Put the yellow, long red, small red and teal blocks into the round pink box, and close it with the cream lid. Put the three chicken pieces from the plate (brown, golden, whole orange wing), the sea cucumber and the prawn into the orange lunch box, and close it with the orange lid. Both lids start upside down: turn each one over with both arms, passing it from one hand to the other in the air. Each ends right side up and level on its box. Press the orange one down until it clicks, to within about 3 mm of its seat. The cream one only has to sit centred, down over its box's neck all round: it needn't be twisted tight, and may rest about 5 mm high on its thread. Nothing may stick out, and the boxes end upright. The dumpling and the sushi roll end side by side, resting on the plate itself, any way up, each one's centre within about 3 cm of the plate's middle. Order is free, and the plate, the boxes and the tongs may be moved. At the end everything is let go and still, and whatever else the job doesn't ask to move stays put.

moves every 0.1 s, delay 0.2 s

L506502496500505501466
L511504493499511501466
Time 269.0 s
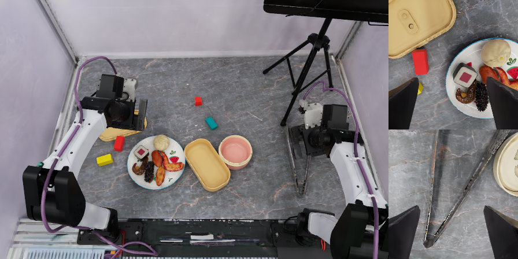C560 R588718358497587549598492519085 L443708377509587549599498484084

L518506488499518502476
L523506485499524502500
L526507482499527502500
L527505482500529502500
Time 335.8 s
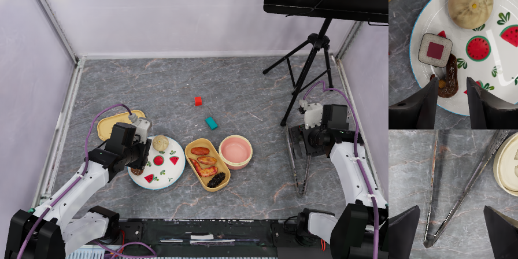C560 R588718358497587549598492519085 L451726355520581556594500467034

L502513501
L502514501
L502515500
L502512500
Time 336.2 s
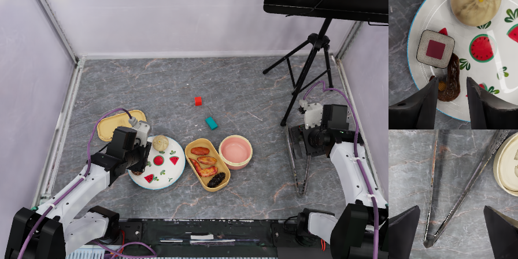C560 R588718358497587549598492519085 L450730354519580556595501468034

L502511501
L502511501
L502512500
L502510499
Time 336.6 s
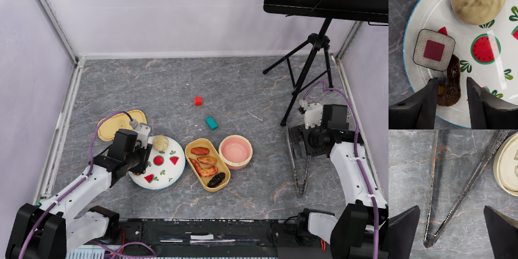C560 R588718358497587549598492519085 L450733355519580557595501468034

L502507499
L502504500
L501504499
L501504498
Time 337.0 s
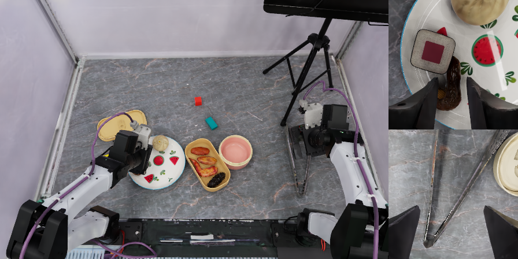C560 R588718358497587549598492519085 L450735355519580557595501468034

L501504498
L501504498
L501503498
L501501499
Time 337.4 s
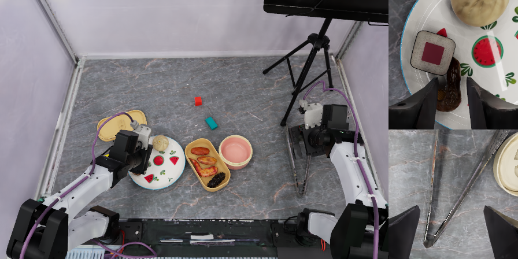C560 R588718358497587549598492519085 L451735355519580557595501468034

L501501499
hold
L501500499500500500466
L501500499500500500466
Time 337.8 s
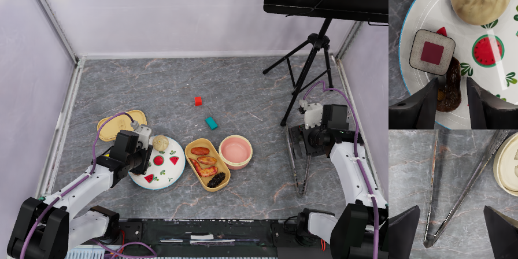C560 R588718358497587549598492519085 L451736355518581556595501468034

L500500500500500500479
L500500500500499500482
L499500500500499500482
L499500500500499500482
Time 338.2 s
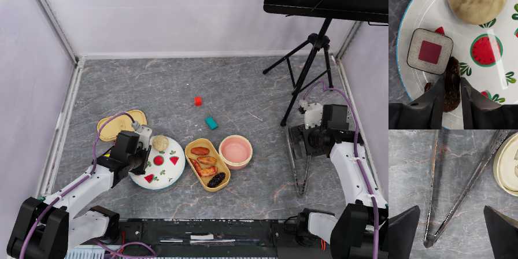C560 R588718358497587549598492519085 L451736354519581556595501467019

L499486500
L500472499
L506453500500502499490
L513436504501503498490
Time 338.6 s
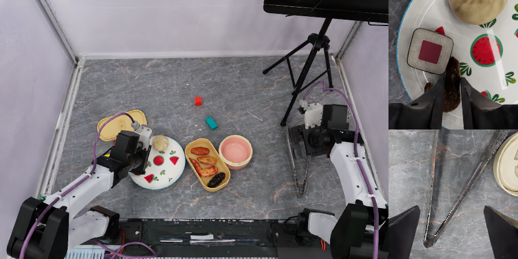C560 R588718358497587549598492519085 L451735354518581555595500468019

L526446506500506497490
L535465502497509496490
L535485498495509497490
L538495500495509497490
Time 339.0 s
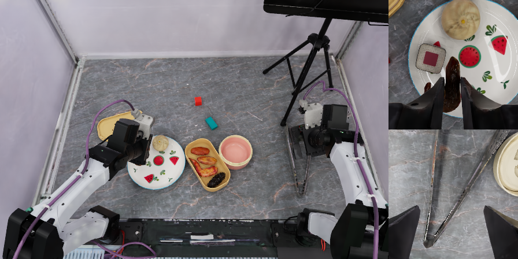C560 R588718358497587549598492519085 L458718358524578558593499463019

L542493505497510495490
L545490509500510493490
L549487514501510491490
L553485516503511489490
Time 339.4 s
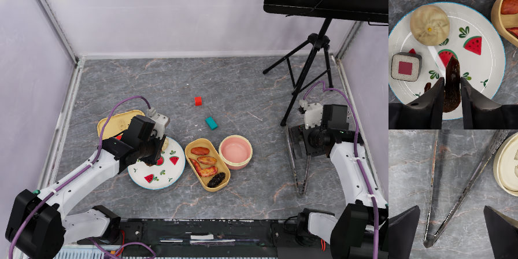C560 R588718358497587549598492519085 L468721356529582549589496454019

L553484517503511489490
L555484517503512489490
L553484516503511489490
L551484515503511489490
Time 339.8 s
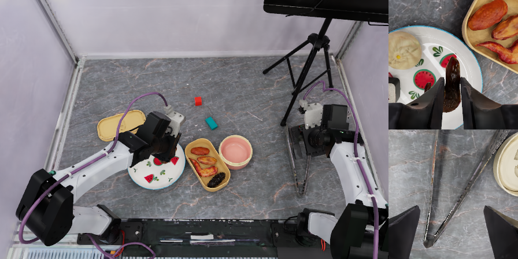C560 R588718358497587549598492519085 L479721358536581546584492447019

L541484512503509490490
L535487511503508491490
L531488510503507491490
L529490509503507492490
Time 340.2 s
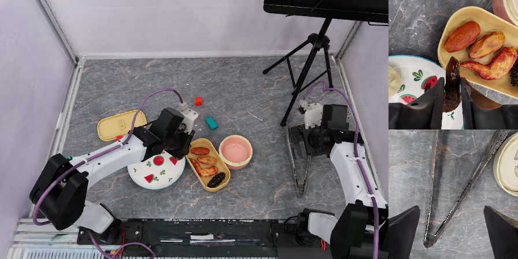C560 R588718358497587549598492519085 L490722360544579542579488440019

L527490508502507493490
L525489509503507493490
L524487509503506493490
L522488508503506493490
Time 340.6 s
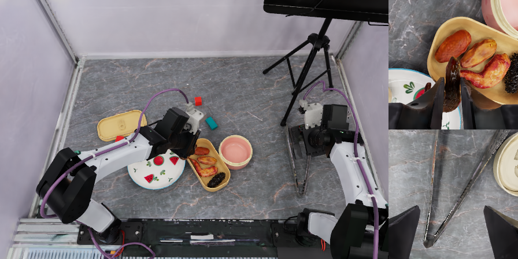C560 R588718358497587549598492519085 L494723361547578540576486437019

L522488507503507493490
L522488508503507493490
L519487507503506494490
L517486507503505495490
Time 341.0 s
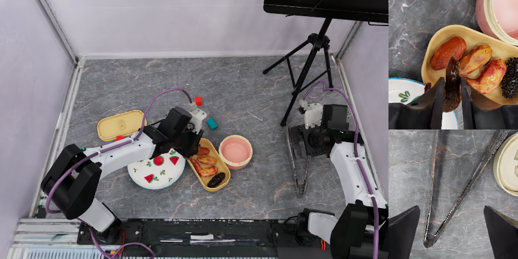C560 R588718358497587549598492519085 L497725362550577539575484435019

L514485506504505495490
L513484506504505496490
L512485506503504496490
L512486505503504496490
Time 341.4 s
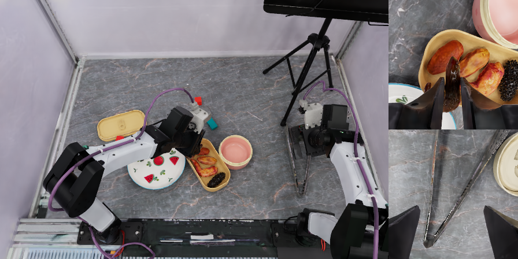C560 R588718358497587549598492519085 L499725362551577538574483435019

L510488504503504497490
L506494502501503498490
L503498500
hold
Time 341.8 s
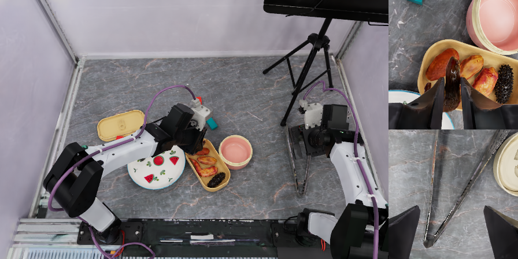C560 R588718358497587549598492519085 L501721363555574539571482432019

hold
hold
hold
hold
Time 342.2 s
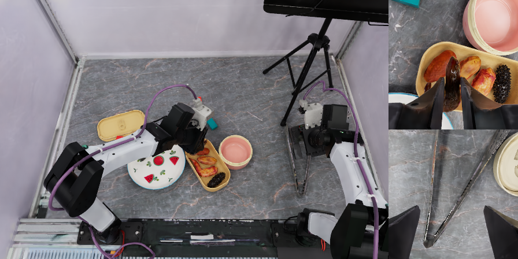C560 R588718358497587549598492519085 L502721363556574538570482431019

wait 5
L498509500501499500490
L498515501
L498516501
L496521499
L495522497
L495521497
L495520498
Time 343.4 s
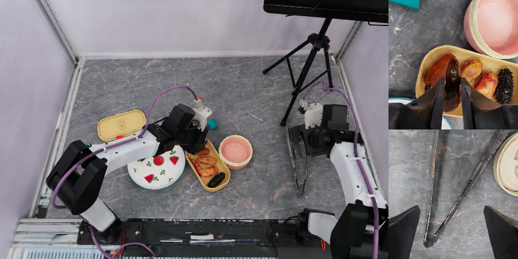C560 R588718358497587549598492519085 L503723364557573538570482431019

L495516498
L495515498
L495516497
L494518497
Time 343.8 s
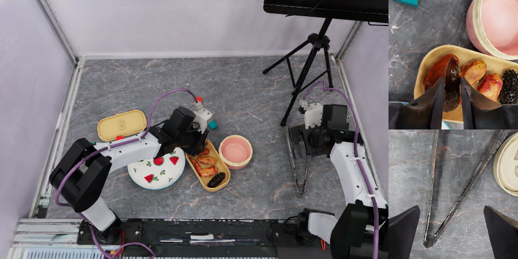C560 R588718358497587549598492519085 L503726364557573539570482431019

L494516496
L494513496
L494510497
L494509497
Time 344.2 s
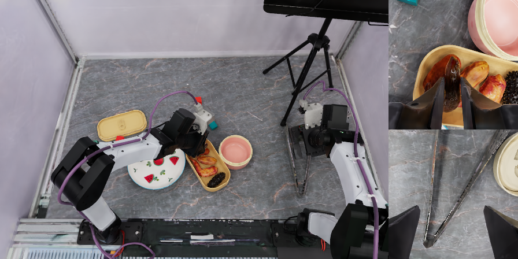C560 R588718358497587549598492519085 L503729364557573539570482431019

L494510496
L493510496
L494509496
L496505499
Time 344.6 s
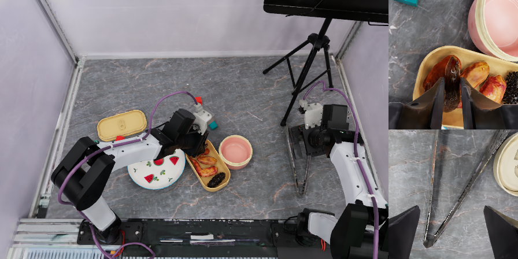C560 R588718358497587549598492519085 L503729364557573539570482431019

hold
L499499502
hold
hold
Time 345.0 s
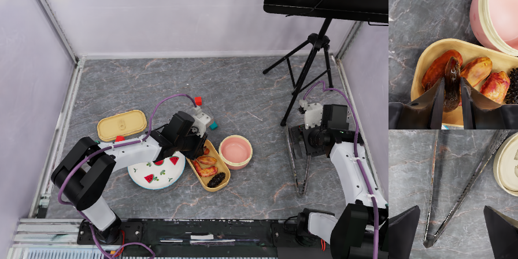C560 R588718358497587549598492519085 L502731363556573538570482431019

hold
L500500499500500500514
L500500499500500500508
L500500500500500500507
hold
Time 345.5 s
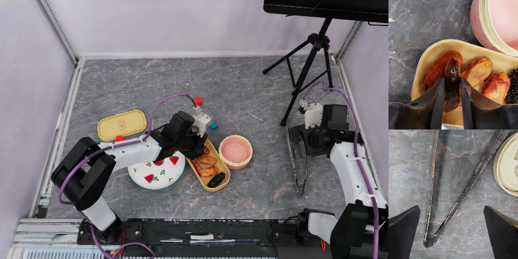C560 R588718358497587549598492519085 L502731363556573538570482431028

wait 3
L500485500
L500472500
L490455500500499501500
L482438503501498502500
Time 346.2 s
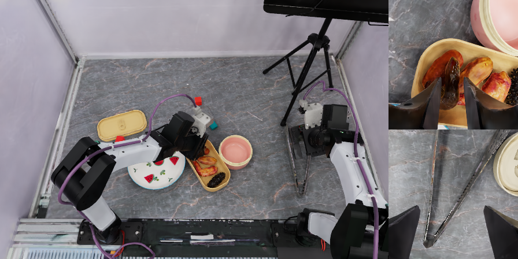C560 R588718358497587549598492519085 L502731363556574538570482431027

L468446503501498503500
L456465502499498506500
L452489496496499509500
L452502492495500511530
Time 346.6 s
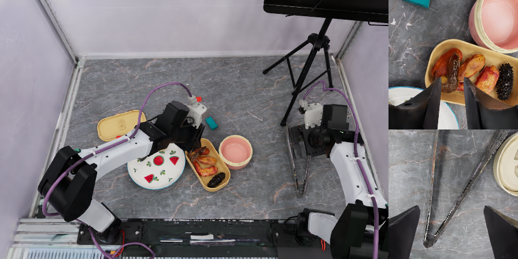C560 R588718358497587549598492519085 L495715366554572543573484434027

L454503490495502510530
L457501490496502508522
L454502489496502508500
L454504487495502508500
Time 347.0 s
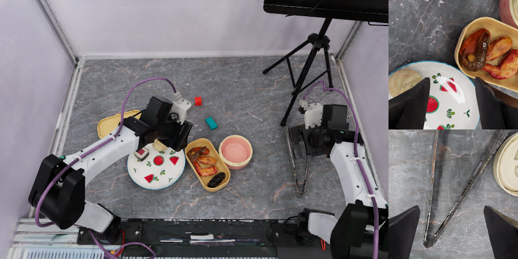C560 R588718358497587549598492519085 L481716367545578543577490437056

L457505486495503508500
L457505487495503508500
L459505487495503507500
L462505487495503506500
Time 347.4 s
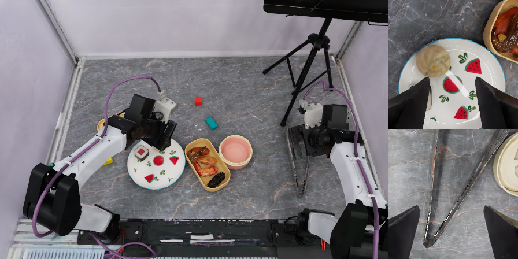C560 R588718358497587549598492519085 L467717368537582543580496440056

L472504486495504504500
L480505486495504503500
L486507487496504503500
L487508488496504502500
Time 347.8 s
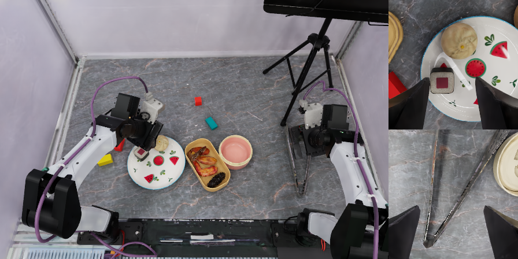C560 R588718358497587549598492519085 L457718368532585542581499441056

L488507489496503502500
L489505490497502501500
L492505490497502501500
L492505490496502501500
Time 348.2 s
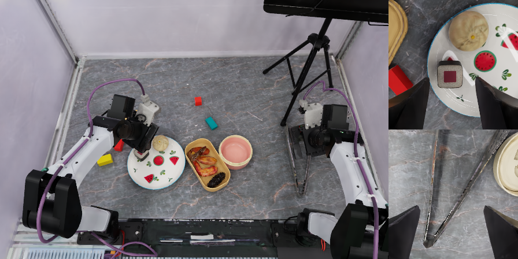C560 R588718358497587549598492519085 L452721367529586541580501441056

L493504491497502501500
L492503492497502501500
L495503491497502501500
L497503491497502500500
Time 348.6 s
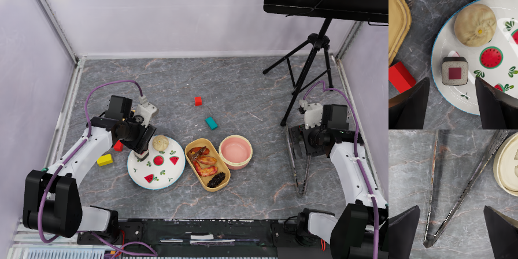C560 R588718358497587549598492519085 L450722367528587541580502441056

L499502491497502500500
L499502491497501500500
L500501492497501499500
L500501492497501499500
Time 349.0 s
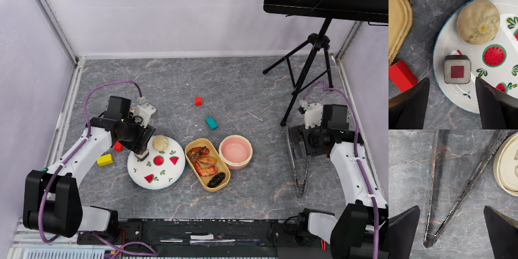C560 R588718358497587549598492519085 L449722367527587540580503440056

L500501492497501499500
L500500493
L501499495
L502499498
L502499499
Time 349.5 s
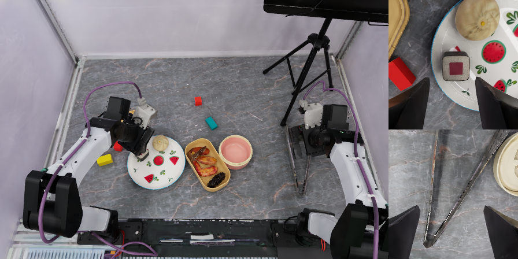C560 R588718358497587549598492519085 L448723365527588538580501440056

hold
hold
hold
hold
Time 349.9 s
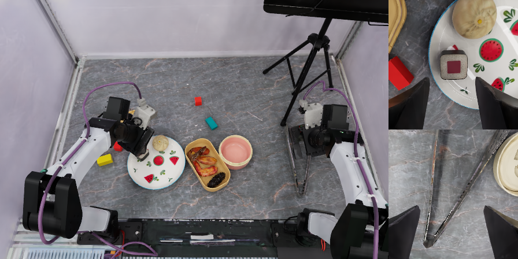C560 R588718358497587549598492519085 L449723364528588537580500439056

L502508502501501500500
L503514502500502500500
L503515503
L502514506
L502515508
L502516507
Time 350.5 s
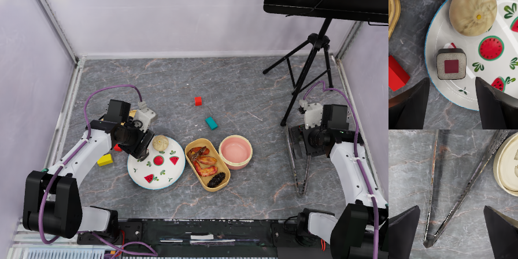C560 R588718358497587549598492519085 L448725363528589536579500439056

L502516507
L502512508
L502511508
L502512507
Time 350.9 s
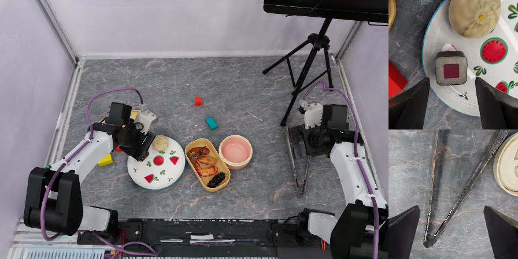C560 R588718358497587549598492519085 L449729363528589536579499439056

L502513506
L502511506
L502508506
L502505506
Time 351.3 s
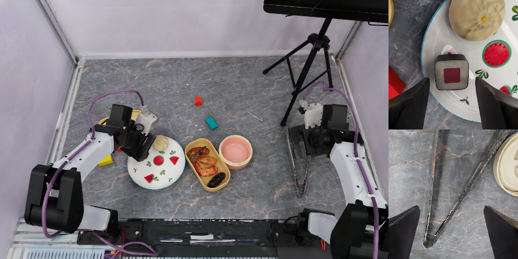C560 R588718358497587549598492519085 L449732363528589536579500439056

L501504505
L501505505
L501505504
L501504504
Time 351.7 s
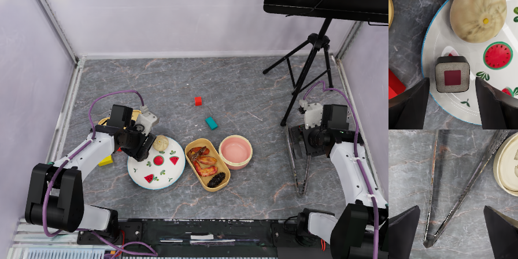C560 R588718358497587549598492519085 L449732364529588537579500439056

L501502502
L501501502
hold
hold
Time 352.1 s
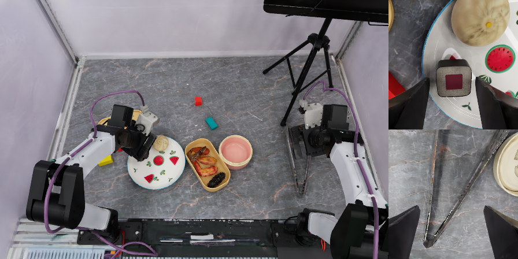C560 R588718358497587549598492519085 L449733365529588537579500439056

hold
hold
hold
L500500499500501500460
L500500499500501500460
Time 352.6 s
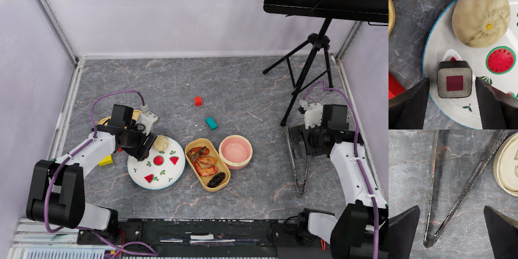C560 R588718358497587549598492519085 L449733365529588537579500439056

L500500499500500500460
L500500499500500500460
L500500499500500500460
L500500499500500500460
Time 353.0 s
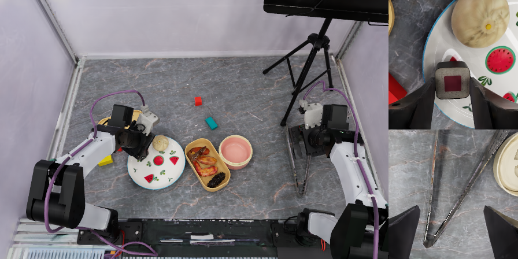C560 R588718358497587549598492519085 L449733365529588537578500438041

L499489499
L499478499
L505464497499500498490
L511450496499501496490
L517455497500501493490
L518469494498501492490
